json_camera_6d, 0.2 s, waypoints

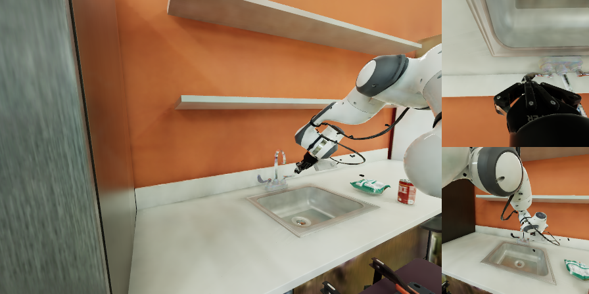R 467 147 1066, -22 68 70, -92 8 -38, 0. Camera 513, -4 -99 -13
{"arm": {"position": [0.467, 0.147, 1.066], "rotation": [0.313, 0.732, -0.605, -0.923, 0.085, -0.375], "gripper": 0.000}}

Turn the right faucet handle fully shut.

{"arm": {"position": [0.476, 0.133, 1.024], "rotation": [0.305, 0.743, -0.595, -0.925, 0.082, -0.372], "gripper": 0.040}}
